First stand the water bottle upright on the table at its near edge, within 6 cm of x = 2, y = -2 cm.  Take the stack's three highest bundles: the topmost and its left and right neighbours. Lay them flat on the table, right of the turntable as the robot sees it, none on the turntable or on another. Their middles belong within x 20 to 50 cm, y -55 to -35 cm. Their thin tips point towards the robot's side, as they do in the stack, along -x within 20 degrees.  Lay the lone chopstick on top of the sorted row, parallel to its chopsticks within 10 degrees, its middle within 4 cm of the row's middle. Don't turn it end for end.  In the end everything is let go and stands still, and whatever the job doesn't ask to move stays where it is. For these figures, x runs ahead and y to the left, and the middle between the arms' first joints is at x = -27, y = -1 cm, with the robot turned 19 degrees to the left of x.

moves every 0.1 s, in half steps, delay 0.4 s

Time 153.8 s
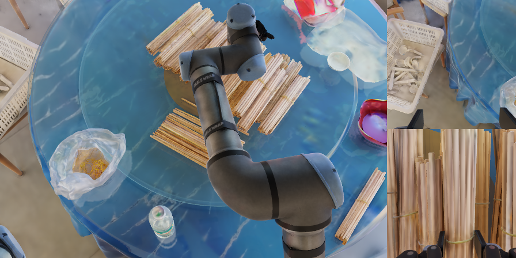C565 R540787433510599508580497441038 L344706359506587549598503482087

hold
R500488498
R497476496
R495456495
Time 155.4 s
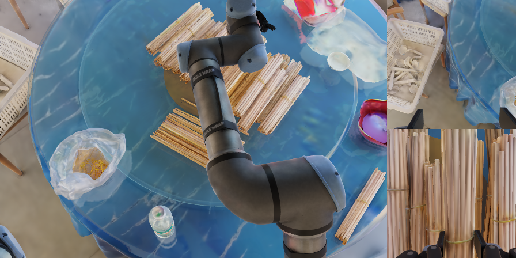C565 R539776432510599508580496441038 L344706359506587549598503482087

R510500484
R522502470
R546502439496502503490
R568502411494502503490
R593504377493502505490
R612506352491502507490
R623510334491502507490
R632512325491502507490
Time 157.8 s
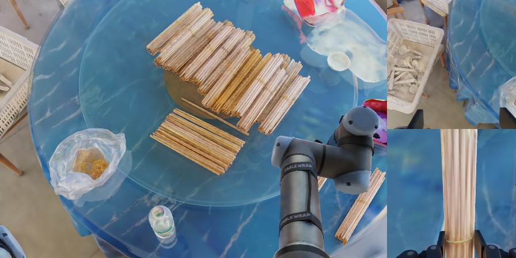C565 R603788348504600499579496439038 L344706359506587549598503482087

R520568469
R510554482
R504536489
R501524494
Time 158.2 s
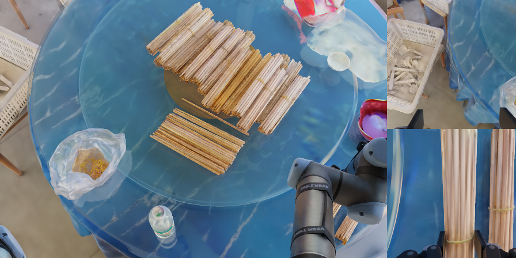C565 R614797333505600500579496439038 L344706359506587549598503482087

R499514496
R500510498
R500508498
R500506498
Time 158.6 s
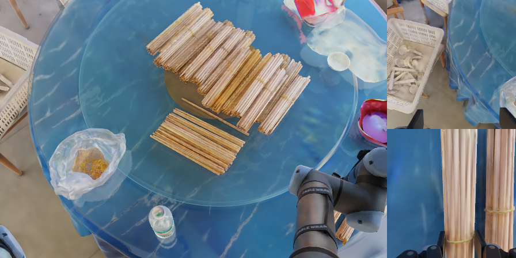C565 R616803331505600500579496439038 L344706359506587549598503482087

R500504498
hold
hold
hold
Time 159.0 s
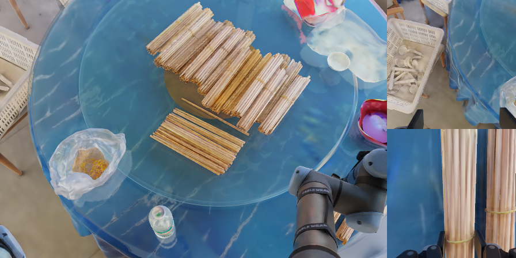C565 R616804330504600500579496439038 L344706359506587549598503482087

R500498500500500500514
R500498500500500500510
R498480500500500500510
R498464500500500500510
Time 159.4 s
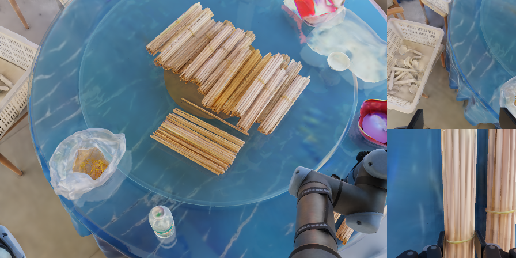C565 R616805330504600499579496439038 L344706359506587549598503482087

R492434511502500500510
R483410523
R462408556500500498500
R442412587499500496500
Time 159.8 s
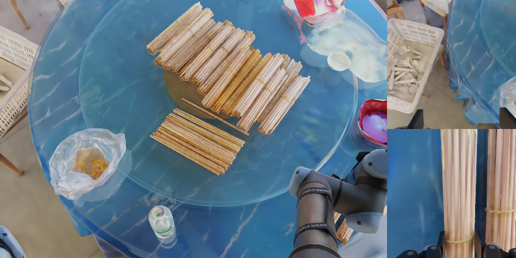C565 R615804330504600499579496439044 L344706359506587549598503482087

R421422623497500494500
R405430648497498492500
R393436665497498492500
R386442675497498492500
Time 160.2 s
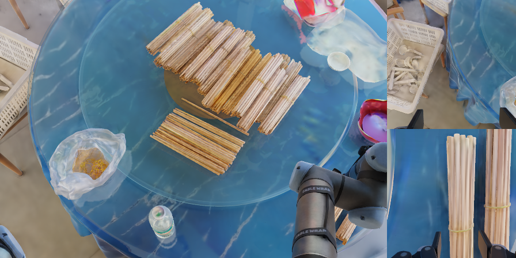C565 R613794334504600499579496439048 L344706359506587549598503482087

R381446679497498492500
R380448684497500492500
R378452684497500492500
R378456686495500493500
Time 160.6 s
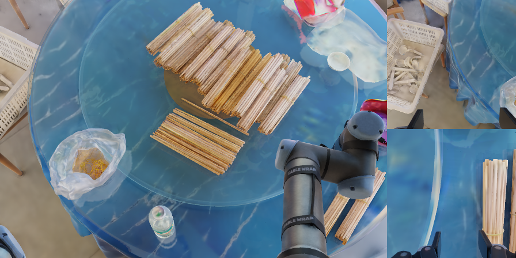C565 R603787349507600498579494440048 L344706359506587549598503482087

R378462686495498493500
R376466686495498493500
R376474686497498492500
R376478684497498492500
